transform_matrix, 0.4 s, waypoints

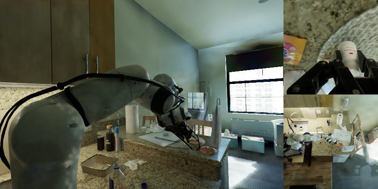R 874 -6 162, 43 -12 -89, 24 97 -2, 32. Camera -120 -338 490, 81 59 1, 59 -81 -2
matrix: -0.870 0.243 0.430 0.874 0.210 0.970 -0.123 -0.006 -0.447 -0.017 -0.895 0.162; gripper: 0.032

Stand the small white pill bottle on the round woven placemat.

matrix: -0.883 0.243 0.401 0.876 0.215 0.970 -0.113 -0.013 -0.417 -0.014 -0.909 0.152; gripper: 0.000
